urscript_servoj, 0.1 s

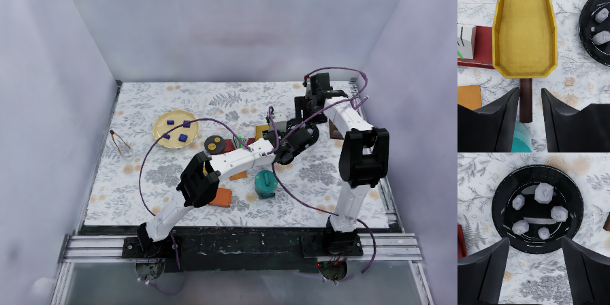R joints 5 112 89 -38 -1 2, 456 -267 105, 49 4 -87, 5 -100 -2, 62. L joints -63 136 125 -57 -45 -61, 332 -119 116, 75 8 -66, 13 -99 2, 26. Camera -174 26 968, 50 1 -87, -1 -100 -2
servoj([0.0798, 1.9573, 1.5617, -0.6675, -0.0092, 0.0377]) # right
rq_move(82) # right
servoj([-1.0955, 2.3764, 2.1879, -0.9937, -0.7811, -1.0641]) # left
rq_move(182) # left

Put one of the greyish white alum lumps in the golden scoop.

servoj([0.0647, 2.2222, 1.9269, -0.8359, 0.0349, 0.1377]) # right
rq_move(152) # right
servoj([-1.0746, 2.2295, 2.0848, -1.0138, -0.7581, -1.0323]) # left
rq_move(181) # left
